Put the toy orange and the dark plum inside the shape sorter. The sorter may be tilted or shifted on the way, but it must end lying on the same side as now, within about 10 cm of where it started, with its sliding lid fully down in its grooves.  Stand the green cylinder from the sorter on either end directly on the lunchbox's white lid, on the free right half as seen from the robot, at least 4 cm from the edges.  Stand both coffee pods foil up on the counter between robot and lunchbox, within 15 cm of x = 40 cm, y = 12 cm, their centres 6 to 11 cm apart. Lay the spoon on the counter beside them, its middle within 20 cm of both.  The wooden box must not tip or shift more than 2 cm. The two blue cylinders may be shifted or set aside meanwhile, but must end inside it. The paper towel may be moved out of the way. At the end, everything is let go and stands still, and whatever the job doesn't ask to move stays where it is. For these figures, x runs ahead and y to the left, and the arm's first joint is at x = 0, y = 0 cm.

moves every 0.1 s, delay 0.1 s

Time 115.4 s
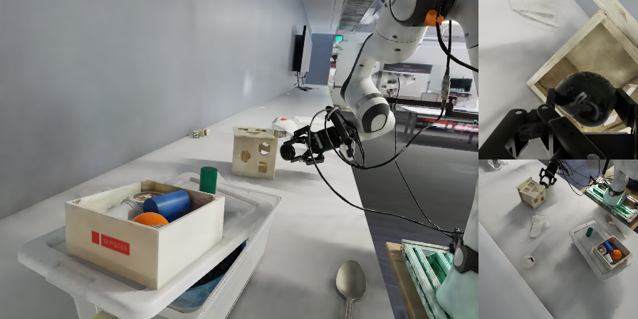C517 R539563493408538497472439574063e591455409

R498509506501506500490
R498509506501505500490
R498508504501504499490
R499506502
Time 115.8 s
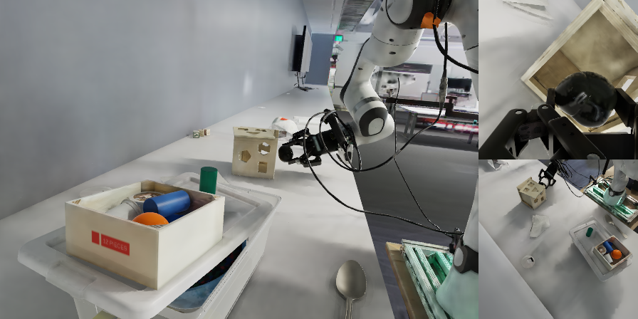C517 R538565495407537501476439575063e589455409

R500504501
R501502500
hold
hold
hold
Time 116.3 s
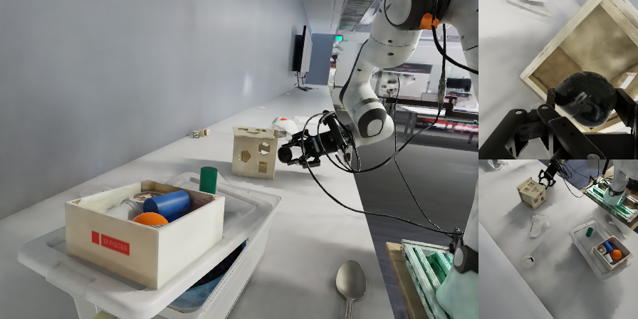C517 R538566495407538502477439575063e589456409

hold
hold
R500498498
R500497498
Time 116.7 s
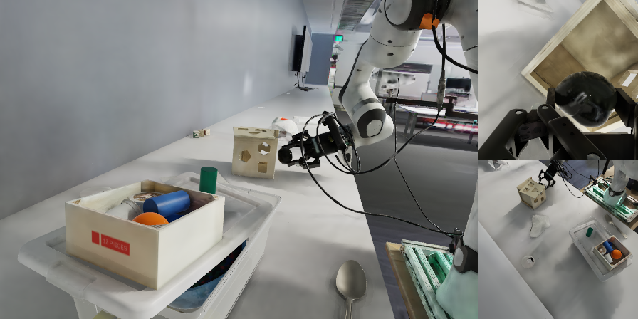C517 R538567495408539503476439575063e589456409

R500497499
R500497499
R500497499
hold
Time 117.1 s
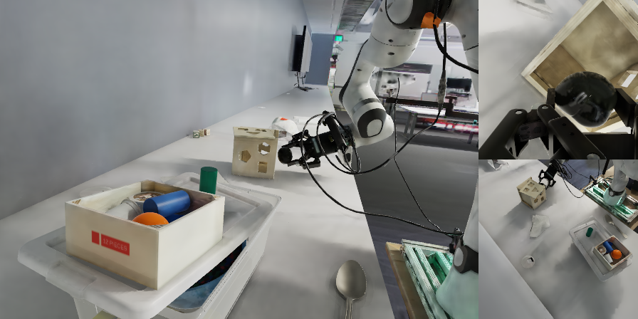C517 R538566495408538503477438575063e589455409

hold
hold
hold
hold
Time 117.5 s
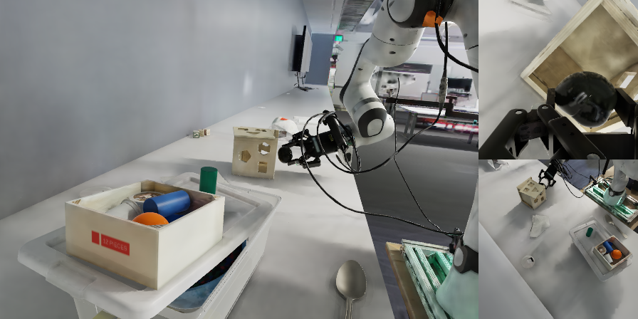C517 R538566495408538503477438575063e590455409

R489506501
R478510502
R467513504
R461515506
R460514508
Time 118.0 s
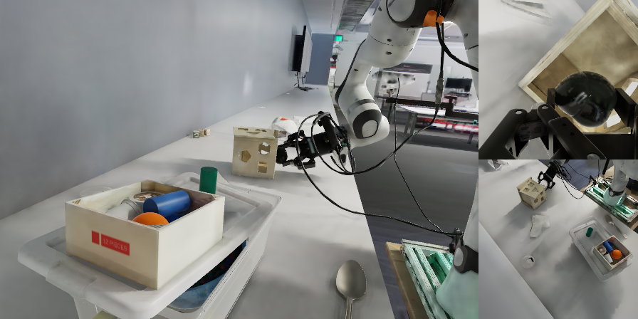C517 R531567494407537503478438575063e588456409

R461514509
R463512508
R465511508
R475510508
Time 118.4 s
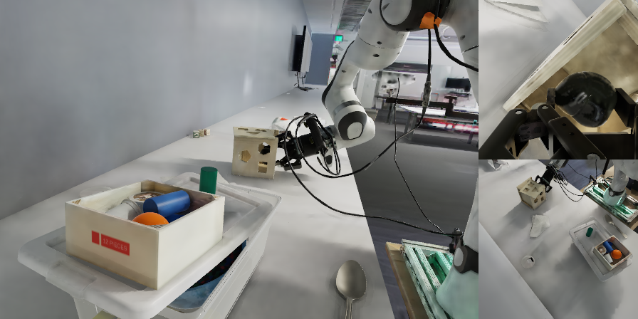C517 R520568494407537503477437574063e585458409

R484509507
R491508507497500499490
R494507507497500499490
R495507507497500499514
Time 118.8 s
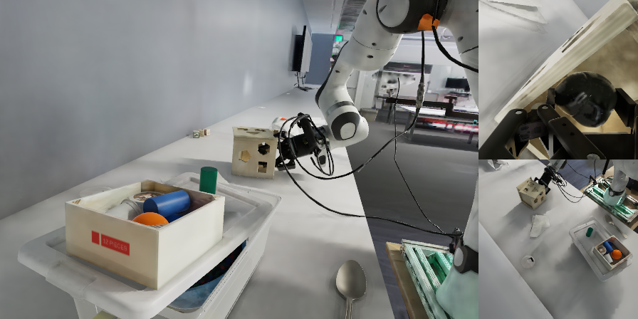C517 R518569495407537503477436574063e583459409

R495506506497500499509
R496506505498500499509
R497504503
R510497501
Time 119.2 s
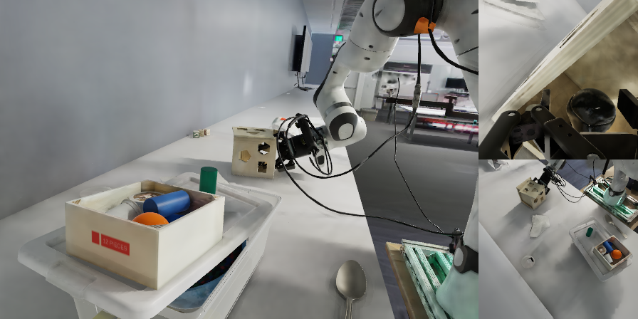C517 R516570496408538503477438575072e582460410

R524491499
R537486497
R542483493
R540480489
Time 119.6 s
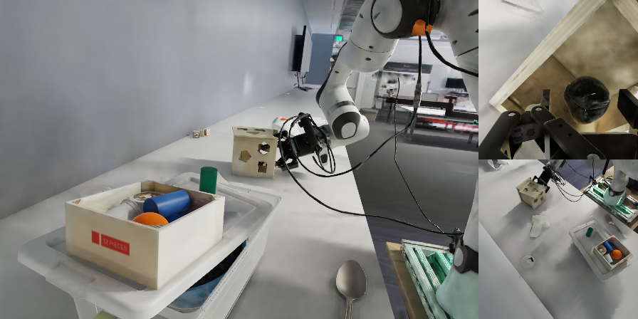C517 R523570499409540504476438575072e583460410

R529481487499499503500
R524481486499499503500
R520483485499498503500
R519484485499498502500
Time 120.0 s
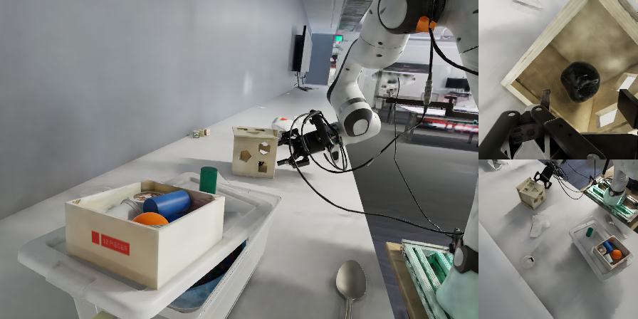C517 R530567499408540504477439575072e586457410

R519484486499498502500
R517485486499498503500
R516485486499498503500
R515486486499498503500
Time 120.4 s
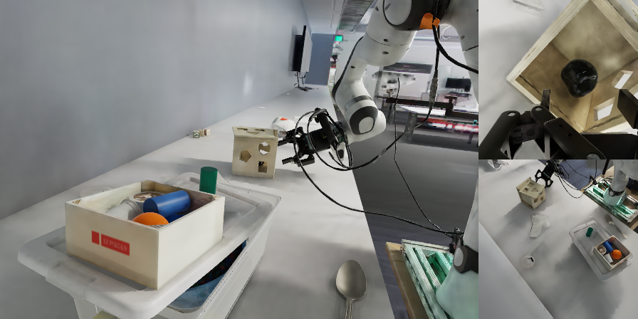C517 R534565499408540504476439575072e588456409

R515486487500498503500
R514487487
R512488487
R509489487
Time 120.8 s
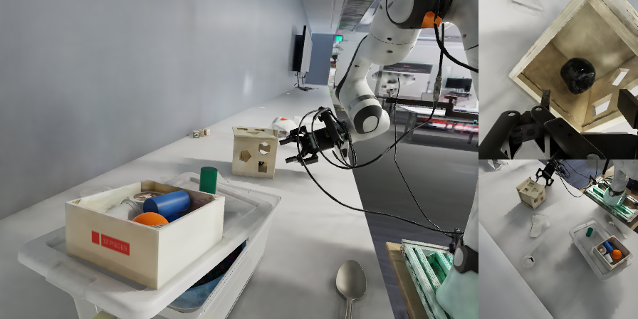C517 R536564499408540504477439576072e590455409

R507490486
R506490486
R506490486
R506490487
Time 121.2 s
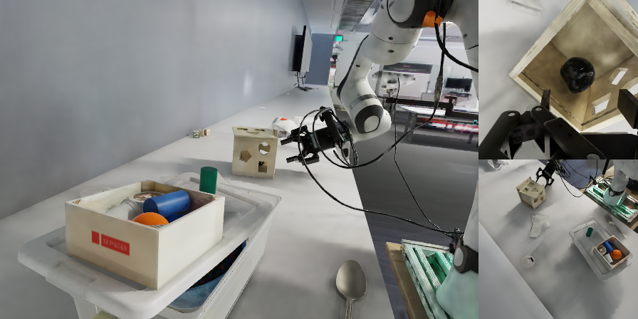C517 R537564498408540503476439576072e591455409

R505491489
R504493493
R502496496
R500500498
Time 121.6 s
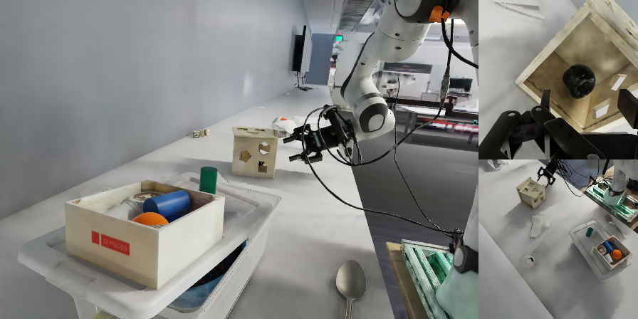C517 R539561496407537502477439576072e593453408

R498502500
R498503501
R498503501
R499503502
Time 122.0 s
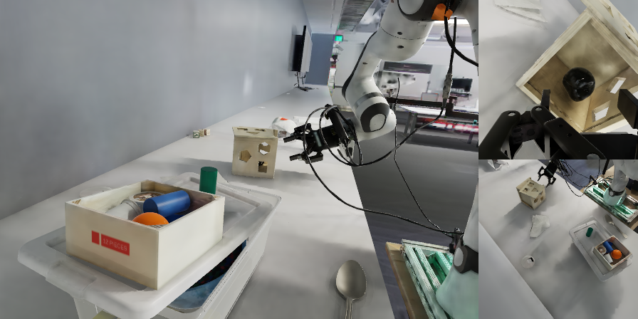C517 R538561495407537502477438575072e594453408

R500503503
R500503503
R500503503
R500503503
R500503503
R499493489498495497500
R498483476496489496500
R497470459493483494500
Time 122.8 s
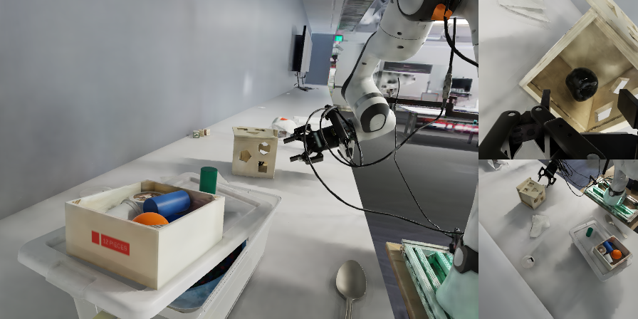C517 R539562493408540498472439574072e595452407

R494457448491480494500
R491455446491482495500
R489458448492485496500
R489464449493487496500
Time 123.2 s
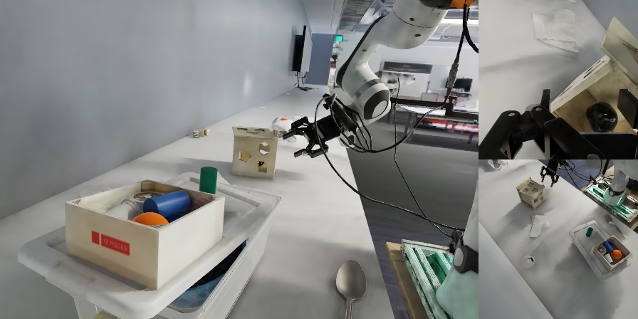C517 R536552479414545476452446569072e601448402

R492475458493491497500
R491479457494492496500
R490480455494491495500
R487479450494490494500
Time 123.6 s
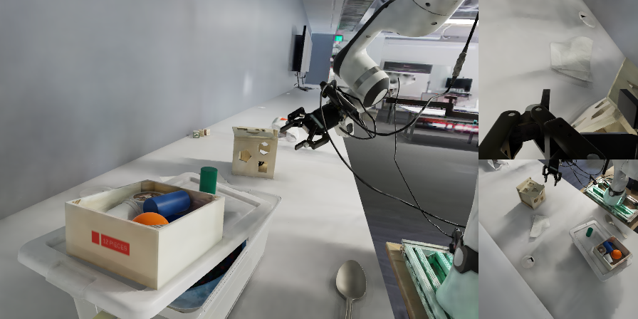C517 R533546468420548465442450564072e607444396

R488481459495493496500
R487482458496493495500
R487484457496493495500
R485485453497492494500
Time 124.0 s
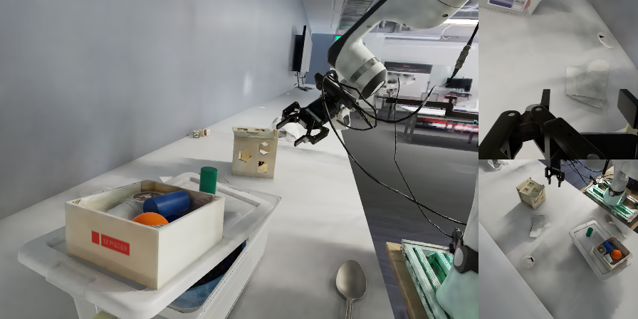C517 R529541457426550454433454559072e612442392

R486487461497495495500
R486488460498495494500
R486487458498494494500
R484487454498493493500
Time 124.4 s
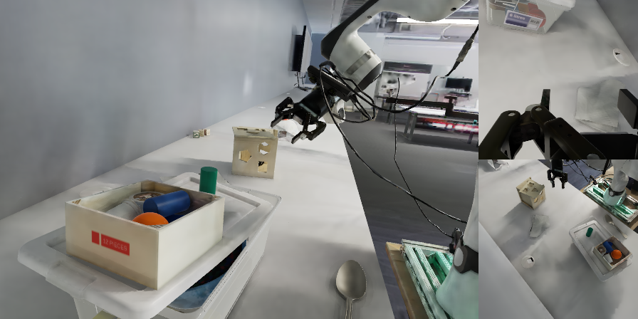C517 R524538446433552447426458552072e616441389

R487489461498495494500
R486490460498495494500
R485490459499495494500
R483490455499494493500
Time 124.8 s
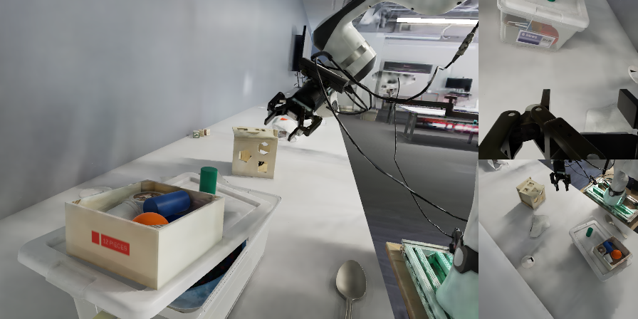C517 R519534435441555441420462545072e618441386

R486492462499495494500
R486492461500495494500
R486492460500495494500
R483491456501494493500
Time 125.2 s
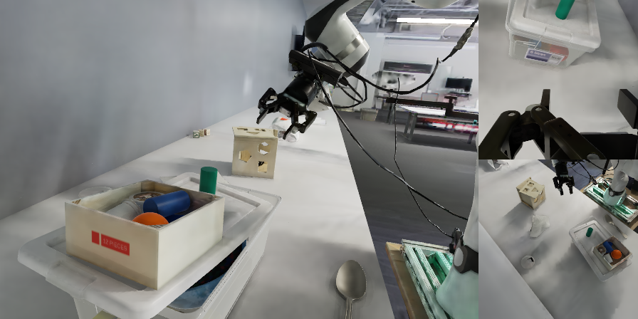C517 R514532424448558437414465538072e619440384

R486493463500496494500
R485493463501496494495
R484493463501495493495
R482492459502494493500
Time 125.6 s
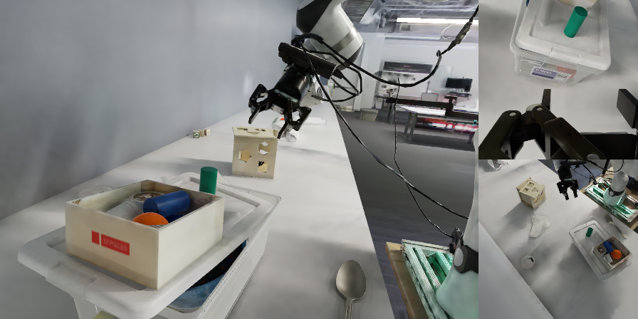C517 R509530413456561434410468530067e619440382

R484493466502496494500
R482493466502496494500
R482493464502495494500
R480493461503494493500
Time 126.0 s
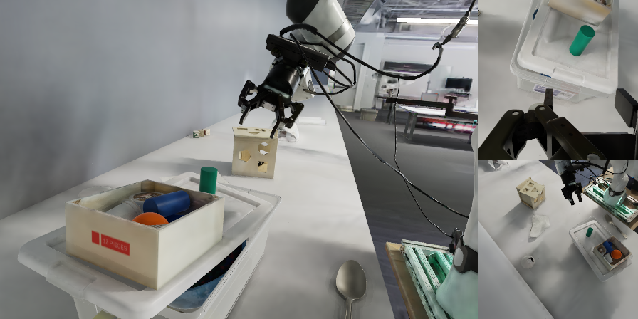C517 R504528402464564432407471522067e618440381

R483495467503496494500
R481496467503496493500
R480498465504495493500
R478498462504494493500
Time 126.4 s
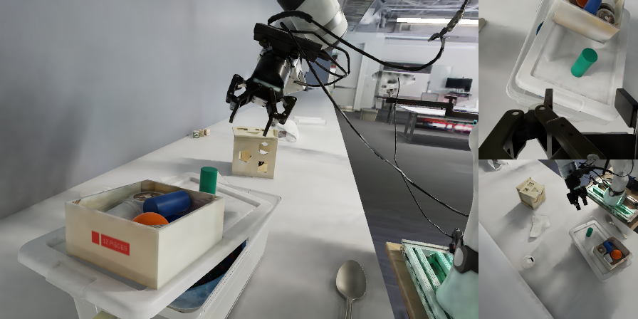C517 R499525391472568432405474514067e617440380

R480500468503496494500
R479501468504495494500
R478501467505495494500
R476501462506494493500
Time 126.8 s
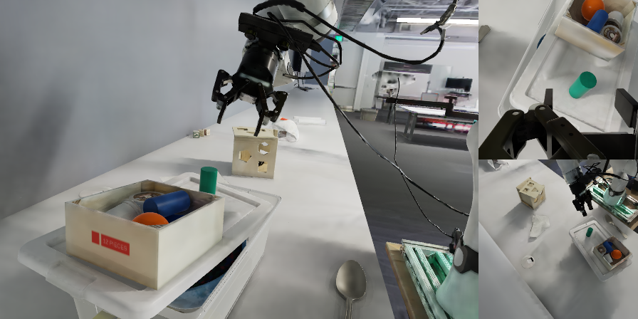C517 R494524380479571433403477505067e613440379

R479501468505496494500
R478502466506495494500
R478503465506495495500
R476502461507494495500
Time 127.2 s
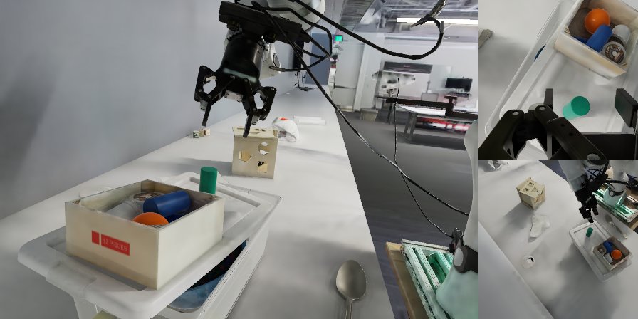C517 R488523369487575436402480496067e608441378

R479503468506495495500
R478504467507495495500
R477505465508494496500
R476506461509493496500
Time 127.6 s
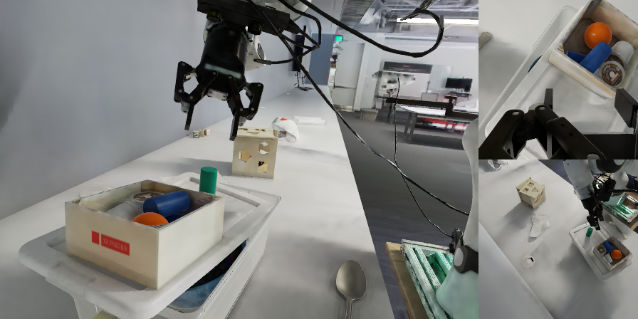C517 R483523359494580440402483486067e602442376

R479505466508495496500
R479508465509495497500
R479511464511494498500
R479512463512493499500
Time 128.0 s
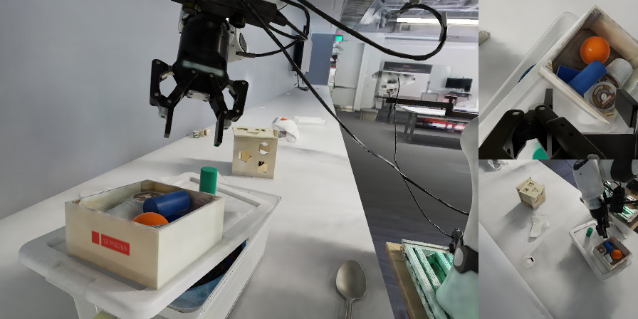C517 R478524348500585447404486476067e596443374

R482510469509495499500
R484513473508496499500
R487515480507497500500
R489516483507498500500
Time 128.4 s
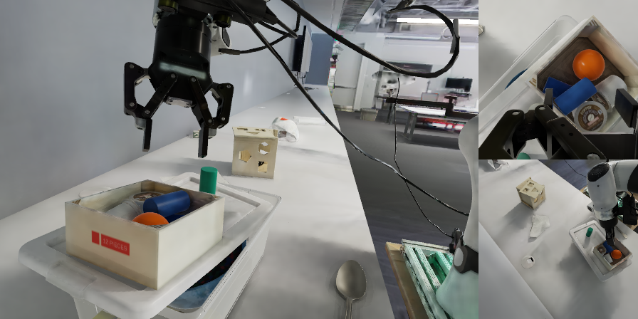C517 R475527339504589455406487467067e591445372

R491515483506498500500
R492512484505499500500
R493510486504500500500
R494509488504500500500
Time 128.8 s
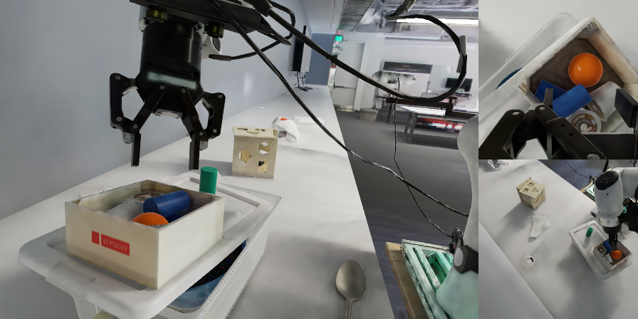C517 R473530335504591459408488462067e588446370

R495509489504501500500
R495509489504501500500
R495509489504501499500
R496508491503501499500
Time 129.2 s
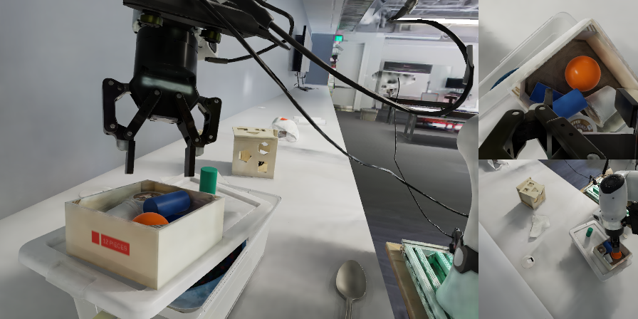C517 R472532333504592462409488460067e587446370

R496506493
R496505495
R497504496
R497504496501503499500
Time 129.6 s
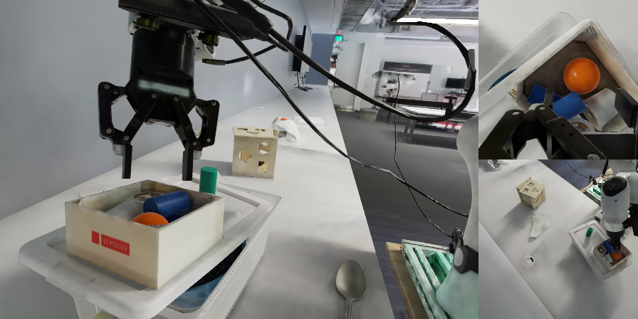C517 R472532333505593463409488459067e587447369

R498504496501503499500
R498504496
R498503498
R499501500
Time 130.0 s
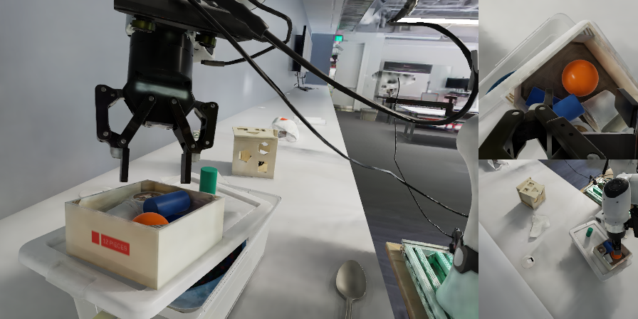C517 R472533331505593464408489461067e586447369

hold
hold
hold
hold
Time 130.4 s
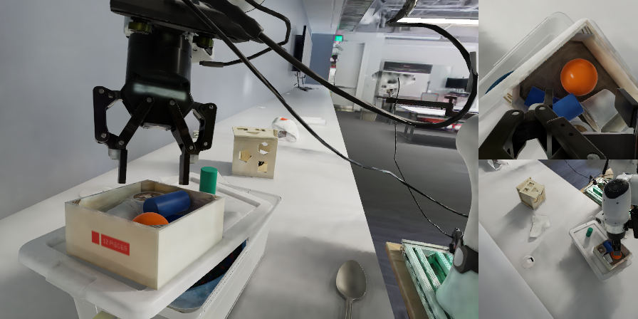C517 R471533332504593464408489462067e586447369

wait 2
R501508496500502497500
R500516493501505495500
R500523490501507493500
R498525489501508493500
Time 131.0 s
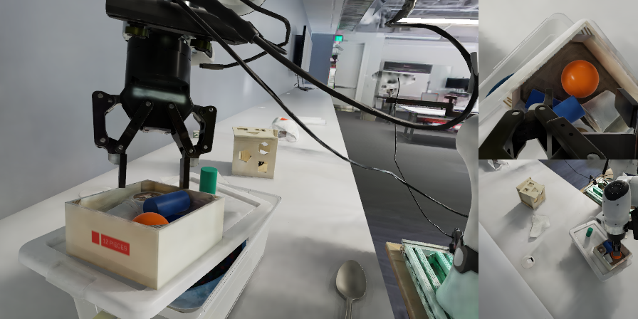C517 R472536330506593464406493465067e584448368

R497521491501507494500
R496517493501505496500
R497513494500503498500
R497511495
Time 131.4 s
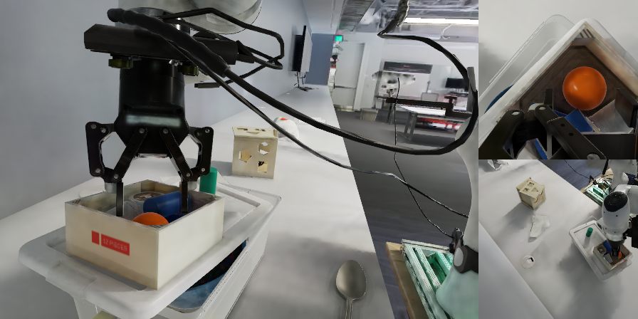C517 R472543328509593465404498471067e581450367

R498508496
R499508496
R500508495
R501509495
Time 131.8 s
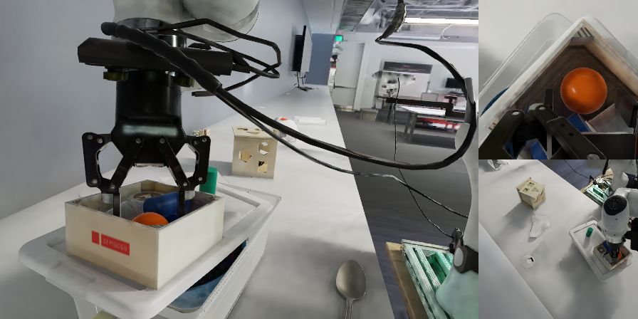C517 R471545327509593465404499471067e580450367

R501510494
R502508495
R503506496
R503503497
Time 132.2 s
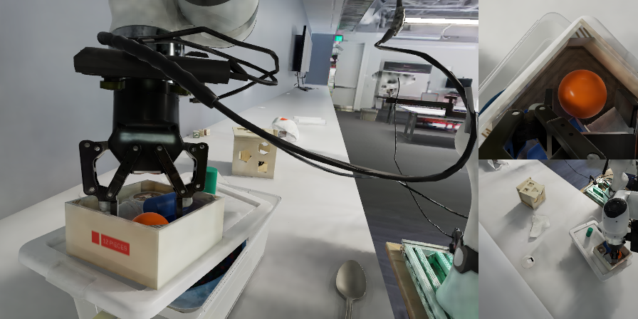C517 R471547327510593465404499471067e579451366

R503502498
R503502498
R503502498
R503501498
R503500498
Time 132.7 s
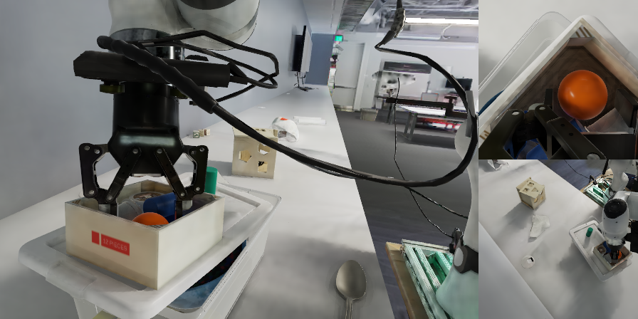C517 R471547326509593465404499471067e579451366

R502499499
R502498500
R502497501
R502497501
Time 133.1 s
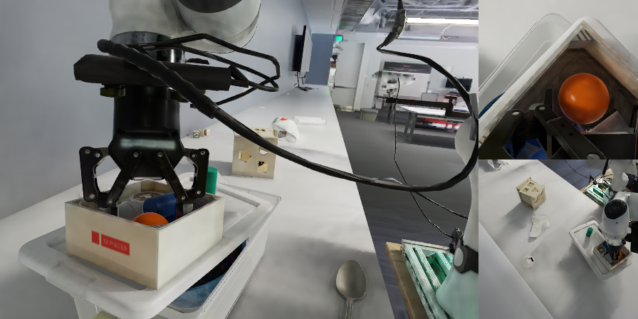C517 R471548326509593465404499471067e579451366

R501498501
R501499500
hold
hold
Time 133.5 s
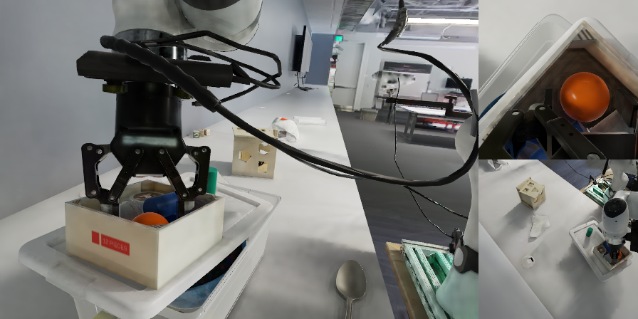C517 R471547326509593464404499472067e580451367

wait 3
R500500500500500500460
R500500500500500500460
R500500500500500500460
R500500500500500500460
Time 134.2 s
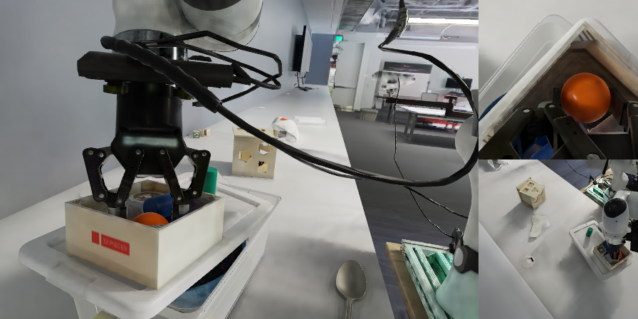C517 R471547326509593464404498472045e580451367

R500500500500500500460
R500500500500500500460
R500487500500500500460
R500473500
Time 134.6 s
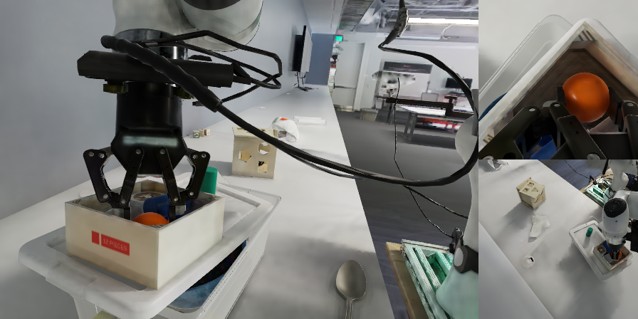C517 R471547326509593464404498472045e580450367

R500451502
R502434504
R508441518499502498490
R513456532497503497490
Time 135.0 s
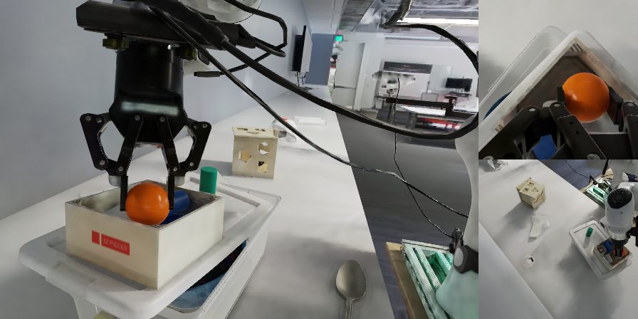C517 R471532326507592462404496472045e584448368

R517472542496504497490
R515486534497503497490
R518493535496501497490
R521496535495501498490
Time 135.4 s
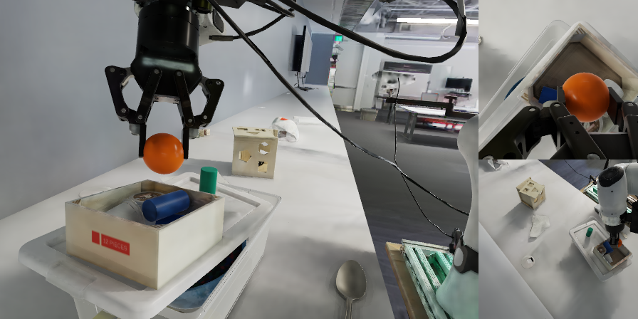C517 R474525338506591459403496477045e589446371

R523496540494501498490
R521496535494501498490
R523495536494501499490
R524496537494502499490
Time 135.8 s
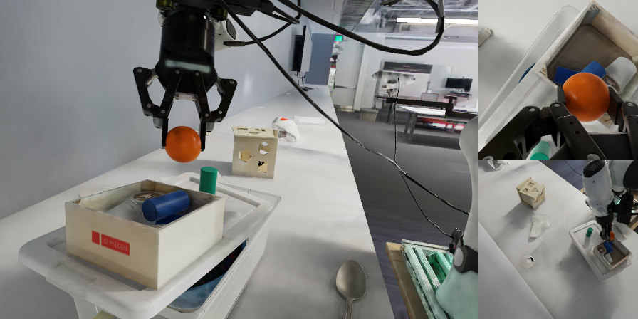C517 R478525349505589454402495480045e594444374

R526496540493502500490
R523496533494501500490
R524496534494501500490
R525497534494502500490
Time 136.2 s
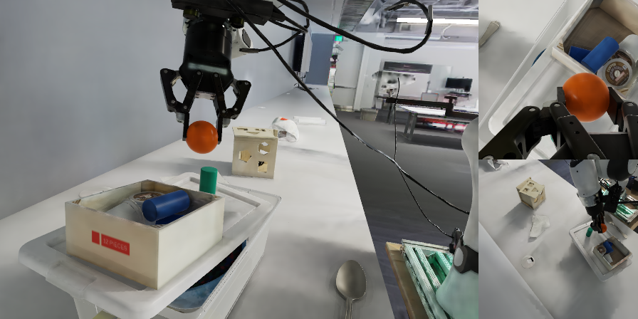C517 R483525360502586449401493484045e599443376

R526497538493503501490
R523497531494502501490
R524497532494502501490
R524497533494502501490
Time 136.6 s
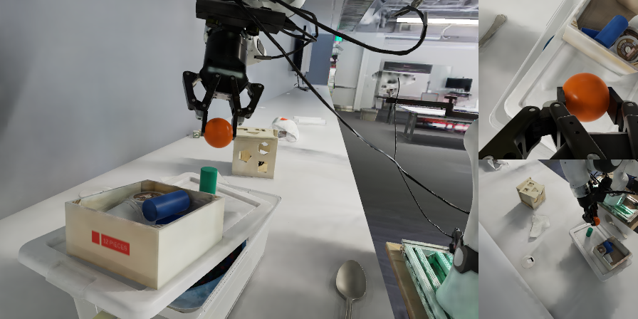C517 R489525372498583445401491489045e603442378

R526498537493503502490
R522497531494502502490
R523498532494502502490
R524498532494503502490
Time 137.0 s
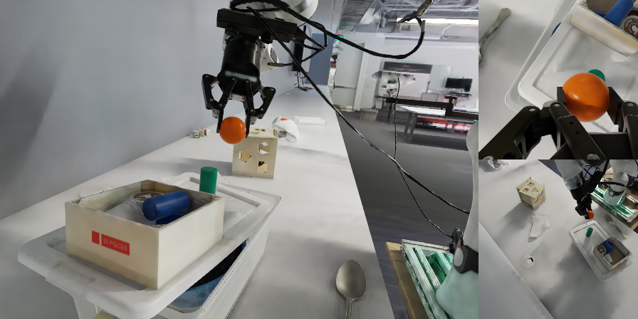C517 R494526383493581441401488494045e607441379

R525499536494503503490
R522499529494503502490
R523499531494503503490
R523499532494503503490
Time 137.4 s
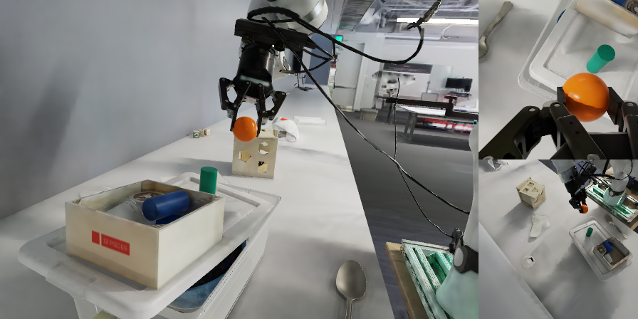C517 R500527393488577438401485500045e610441381

R524500536494504504490
R521498530494503503490
R521499530494504504490
R522500532495504504490
